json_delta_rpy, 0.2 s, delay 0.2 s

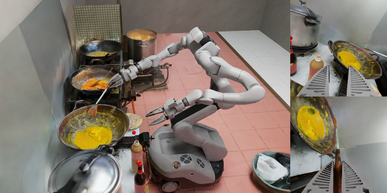R 624 -107 361, 87 38 -31, 35 -5 94, 24. L 375 322 344, 90 6 -43, 22 -92 33, 57. Camera 534 1568 1382, -9 -82 -56, -99 11 0

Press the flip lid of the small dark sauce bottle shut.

{"right": {"position": {"x": 0.2, "y": 4.6, "z": -12.7}, "rotation": {"roll": -2.6, "pitch": 1.0, "yaw": 0.6}, "grip": 0.00}, "left": {"position": {"x": 2.3, "y": 30.2, "z": -3.4}, "rotation": {"roll": 3.3, "pitch": -2.7, "yaw": 2.5}, "grip": 0.49}}
